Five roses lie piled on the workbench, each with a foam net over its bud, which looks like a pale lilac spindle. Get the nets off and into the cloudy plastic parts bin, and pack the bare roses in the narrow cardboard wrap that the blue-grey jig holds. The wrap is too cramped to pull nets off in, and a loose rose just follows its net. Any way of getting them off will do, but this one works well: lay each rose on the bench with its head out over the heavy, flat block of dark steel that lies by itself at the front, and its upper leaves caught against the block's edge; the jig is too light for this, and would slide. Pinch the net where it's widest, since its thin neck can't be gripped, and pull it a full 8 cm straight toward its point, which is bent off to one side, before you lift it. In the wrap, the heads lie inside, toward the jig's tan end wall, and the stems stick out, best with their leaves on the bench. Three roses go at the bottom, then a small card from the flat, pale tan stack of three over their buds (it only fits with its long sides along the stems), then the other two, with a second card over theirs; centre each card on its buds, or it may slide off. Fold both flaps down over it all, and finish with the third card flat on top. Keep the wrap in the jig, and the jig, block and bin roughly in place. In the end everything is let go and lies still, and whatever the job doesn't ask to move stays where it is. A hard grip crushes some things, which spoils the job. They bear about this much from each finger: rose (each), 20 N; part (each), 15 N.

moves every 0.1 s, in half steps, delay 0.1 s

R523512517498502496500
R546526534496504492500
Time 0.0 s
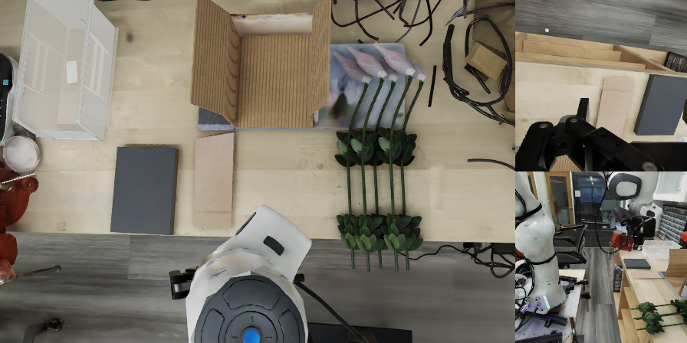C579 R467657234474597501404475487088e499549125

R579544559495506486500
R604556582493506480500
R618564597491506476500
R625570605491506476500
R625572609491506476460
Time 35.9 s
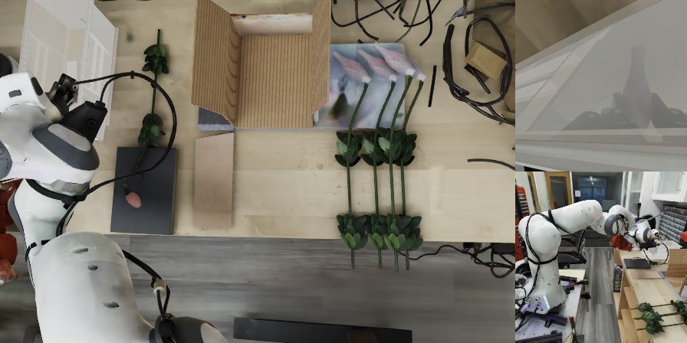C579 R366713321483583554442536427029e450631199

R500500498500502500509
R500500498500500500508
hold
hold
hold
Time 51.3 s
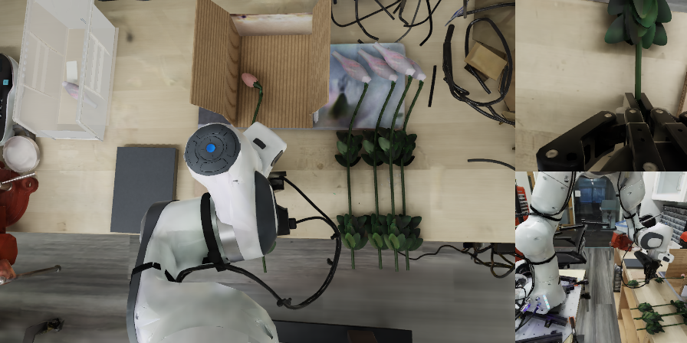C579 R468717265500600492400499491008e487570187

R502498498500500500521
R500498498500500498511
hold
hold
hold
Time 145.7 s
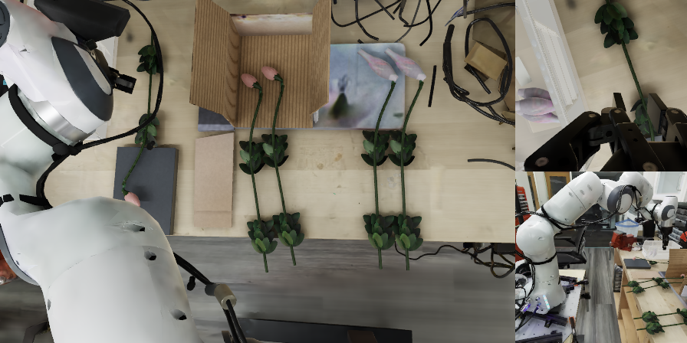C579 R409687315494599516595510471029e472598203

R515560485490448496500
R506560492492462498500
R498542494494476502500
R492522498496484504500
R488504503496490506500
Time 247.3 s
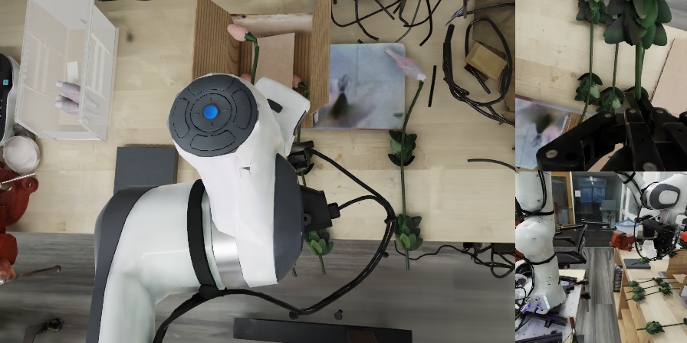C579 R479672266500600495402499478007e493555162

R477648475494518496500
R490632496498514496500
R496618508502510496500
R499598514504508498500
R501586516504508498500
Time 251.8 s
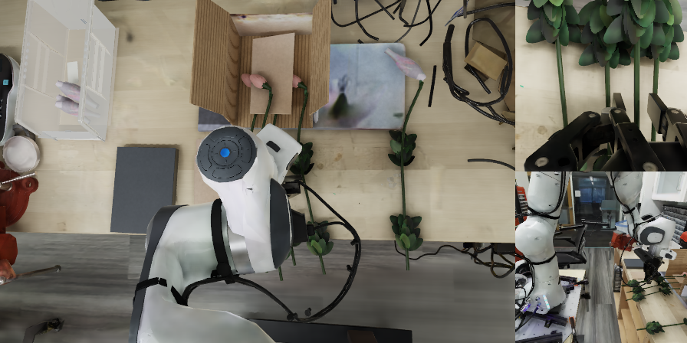C579 R475709262501600491401500488029e488565181

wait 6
R500466502
R500432504
R524394509
R550368508498502498500
R599390510498504498500
R638424508498506496500
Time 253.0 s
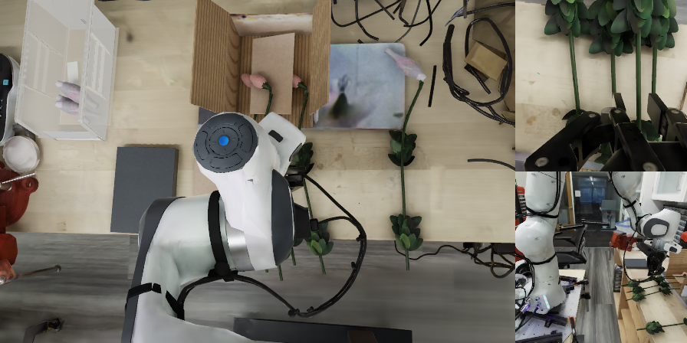C579 R478698266502600493401501490029e490562177

R667464509496506496500
R679488508494504496500
R673498511494504496500
R667502517496502496500
R647506520496502496500
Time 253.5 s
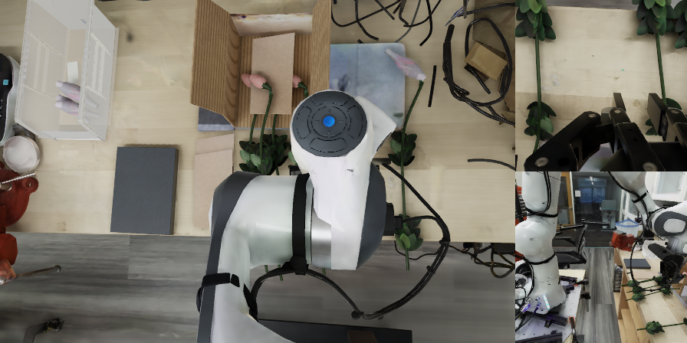C579 R509691268504600493400504498029e497560174

R633508520496500496500
R613512519
R599514518494498498500
R571526513494498500500
R548540508494496500500
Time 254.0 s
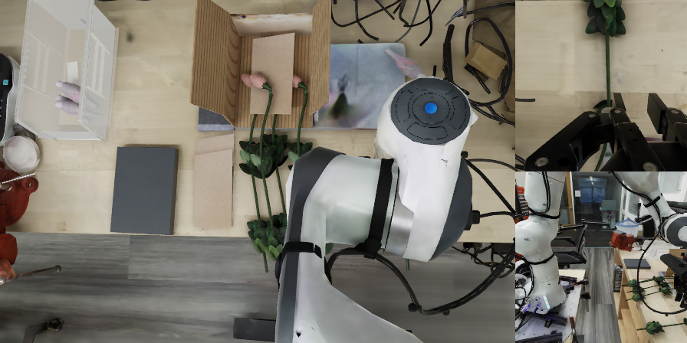C579 R534693271507599493400508502029e502563179

R524534505496494502500
R510522506496494502500
R506510508498494502500
R504500510
R504498508500494502500
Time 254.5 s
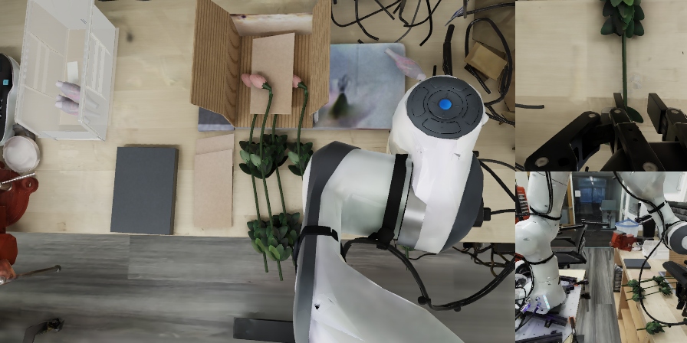C579 R537697271508599491400508502029e503565182

R504498506500494502500
R504500504
hold
hold
hold
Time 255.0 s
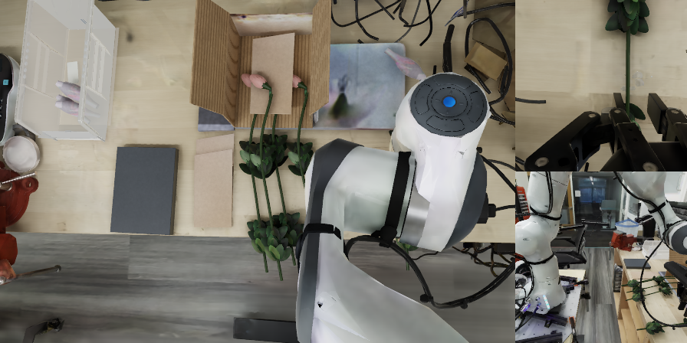C579 R538697272508599491400508500029e503566182

R494500500
R494500498
R496498498
hold
hold
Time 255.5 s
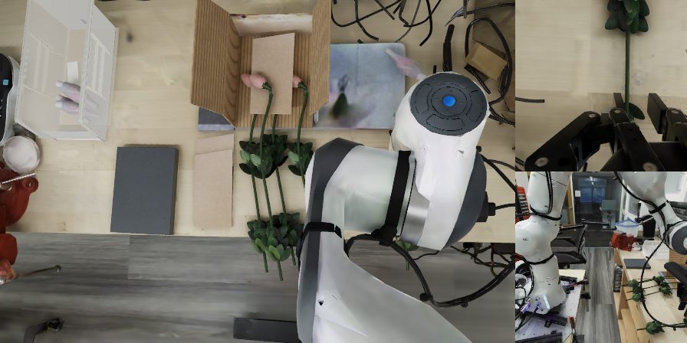C579 R538697272508599491400508499029e504566183

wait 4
R500526492
R501552484
R503578480
R505596482
R507602486
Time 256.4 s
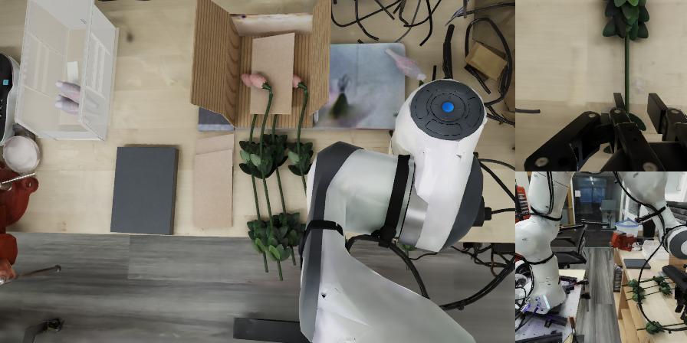C579 R538703269507599490400507500029e504568185

R508596492
R508570496
R506540502
R504516504
R502504508
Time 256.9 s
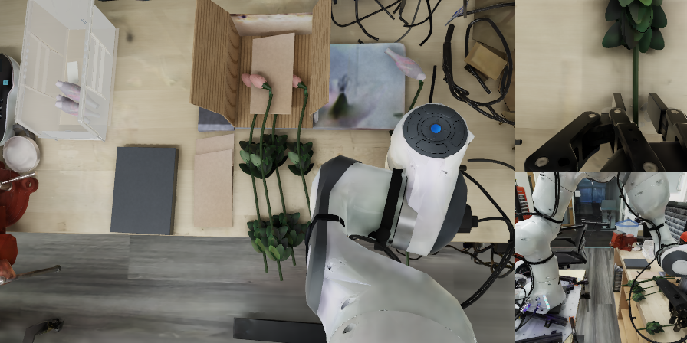C579 R539717267507599489400507500029e505573191

R502500508
R502500508
R502502504
hold
R500502496
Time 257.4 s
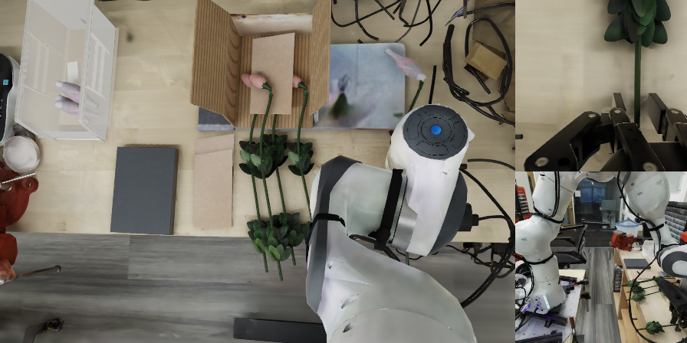C579 R539717268507599491400507500029e505573191

R498502496500502500478
R498502496500502502478
R498500496500502500480
R500500498500500500489
hold
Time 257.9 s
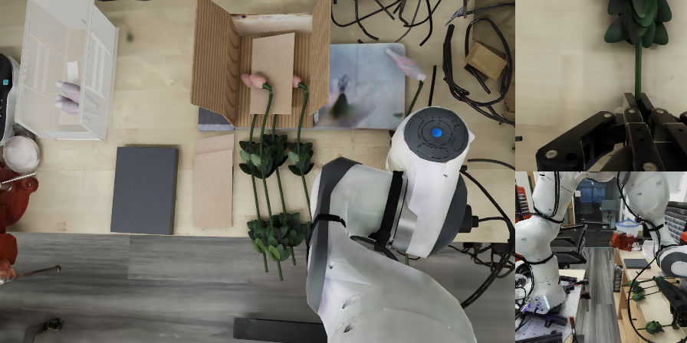C579 R539717268507599491400507500008e505573191

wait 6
R500484498
R500468498
R500438498
R500412496
R500422492
R502442490
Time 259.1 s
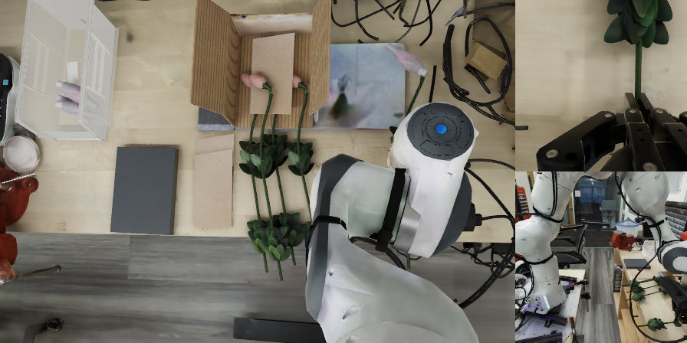C579 R539711269506600493400506501007e505571189

R501468486
R503486484
R503494486
R505492488
R506490492
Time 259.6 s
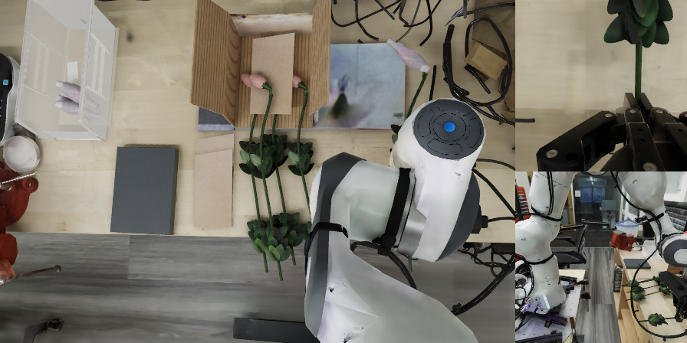C579 R538707269506600493400506501007e505568185

R504490496
R500492500
R498496500
hold
hold
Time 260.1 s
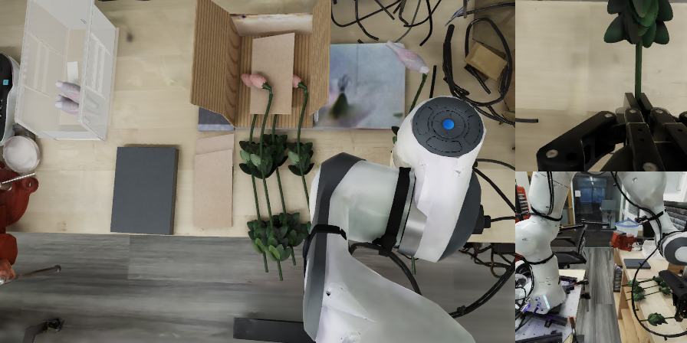C579 R539706268507599491400507499007e504567184

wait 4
R502468496502502502500
R502432492506500502500
R483386483518494507500
R463350474531486513500
R436332465541474516500
R416326464549464518500
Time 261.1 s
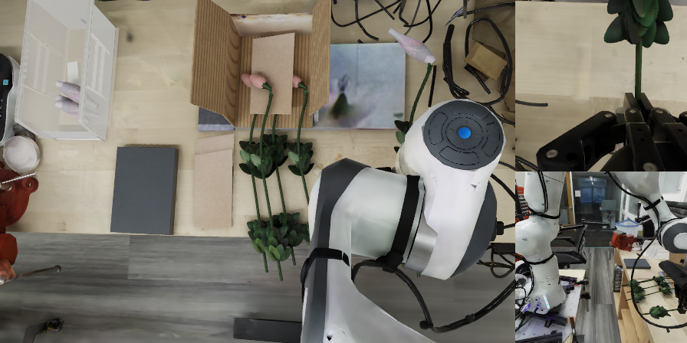C579 R538692268505600499400505498007e504561174

R393338471549450514500
R381352477548438506500
R368380492542424494500
R360402506535414486500
R357428522529408479500
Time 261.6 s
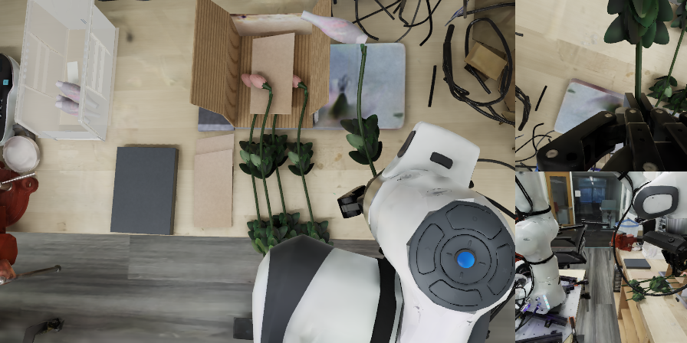C579 R518663265497597524407506464007e500550146

R359446536523404471500
R366460548519402465500
R370468556514402461500
R373472566512402461500
R371474576510402462500
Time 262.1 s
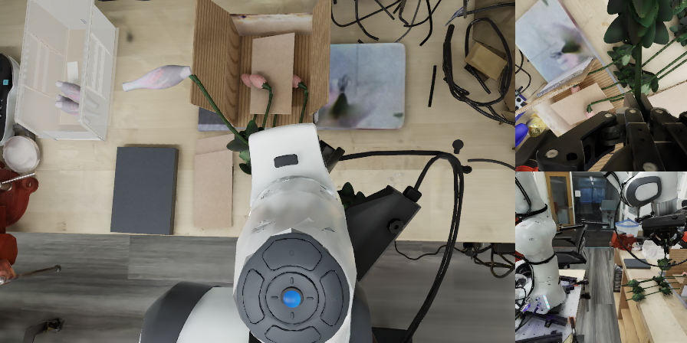C579 R488653269498594533452528417007e497549139

R370480586508402460500
R366488590506402460500
R362494592502402458500
R360500594500402458500
R358504598498402460500
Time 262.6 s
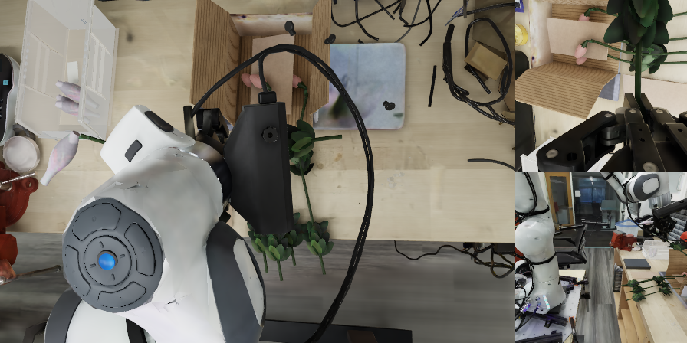C579 R463649279501593537516536408007e493551149

R356510600496404460500
R354520604494404462500
R352530606492404462500
R355554610489406468500
R357574616485408473500
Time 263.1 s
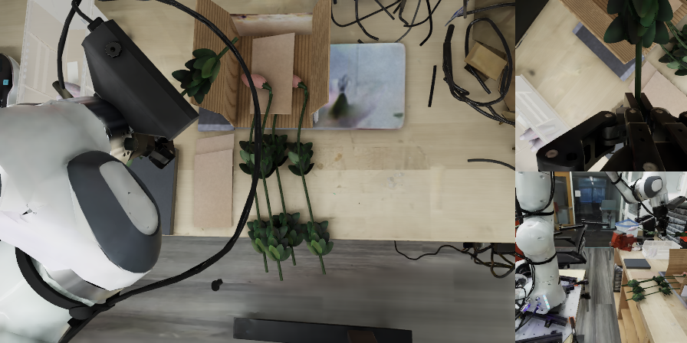C579 R440650290503593536568524431007e486556164

R373606620481418481500
R389630623478426489500
R409654620474440497500
R425668617472448503500
R437674609472460511500
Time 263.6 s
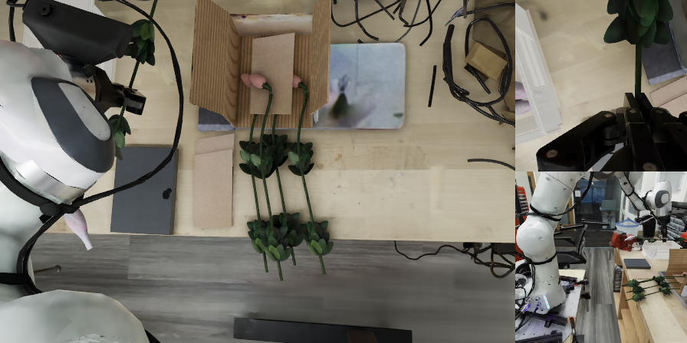C579 R422669305502597524594506468007e477575188

R444676601471466517500
R454666582475474521500
R459654568479480523500
R464630550485488521500
R469612529489492521500
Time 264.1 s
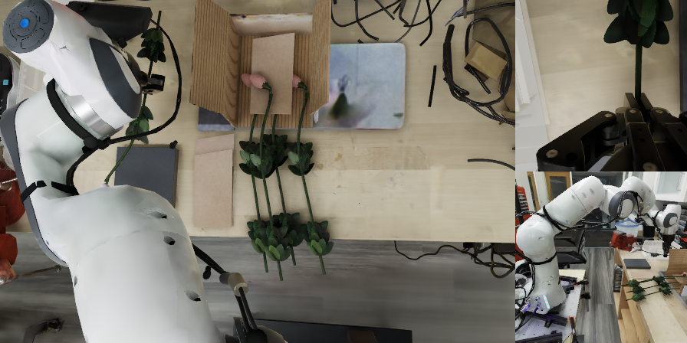C579 R417700316499600509599503484007e472605206

R471594515493494518500
R472580503497494516500
R474550503499496514500
R474528507501496514500
R476512509501496514500
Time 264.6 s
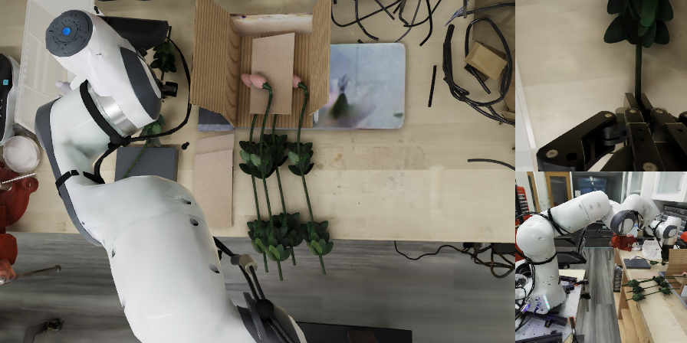C579 R416715317496600506599505486007e471619209

R478508509501496514500
R478508509499496512500
R480508509499498512500
R484510509499498512500
R490510506500498508500
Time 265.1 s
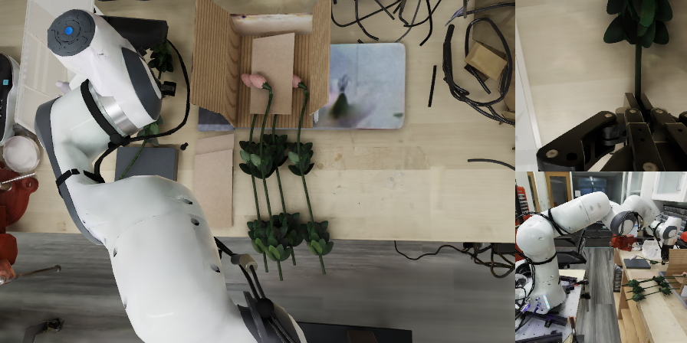C579 R414715317493600505599507487007e470620209

R494508504
R498502504
R500498502
hold
hold
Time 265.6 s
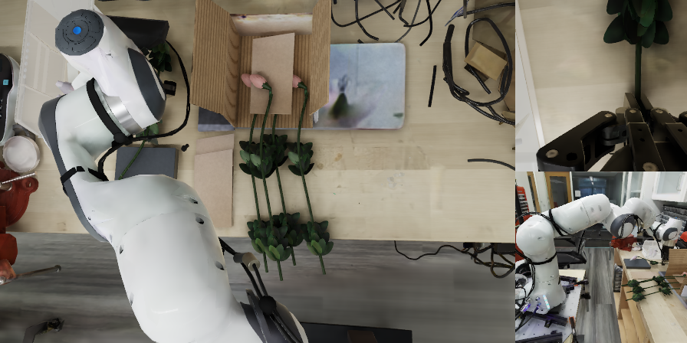C579 R413717318490599506599510487007e470622210

hold
hold
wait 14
R500498498500500500522
R502498500500500500522
R502498500500500500521
